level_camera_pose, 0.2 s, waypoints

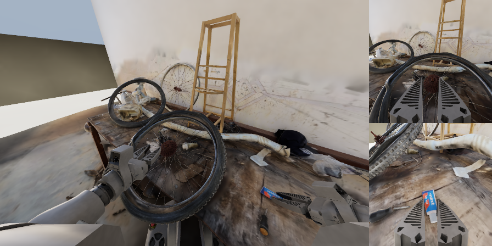R 434 540 241, -36 72 60, 89 7 44, 40. L -149 356 367, 26 26 93, 96 -1 -27, 50. Base. Camera 578, 0 50 86, 100 0 0
R609635310464572560589507544040 L463589342526526593596499473050 B500500500

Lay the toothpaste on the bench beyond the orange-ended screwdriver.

R609636309465572560589507544035 L463589342526526593596499473051
